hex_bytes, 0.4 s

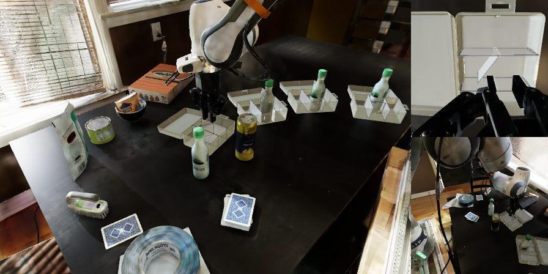R -3 455 713, 0 100 0, 81 0 -58, 27. Camera 546, -2 60 80, 100 3 0

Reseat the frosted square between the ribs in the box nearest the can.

80E79182480380FB51AEA
